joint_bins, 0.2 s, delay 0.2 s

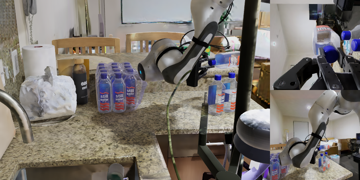R joints 34 10 1 -131 -63 70 57, 418 -11 241, 2 -100 1, 0 -1 -100, 29. Camera -588 851 547, 85 -42 -32, -44 -90 0

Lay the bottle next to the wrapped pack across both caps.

128 131 128 129 129 129 130 1
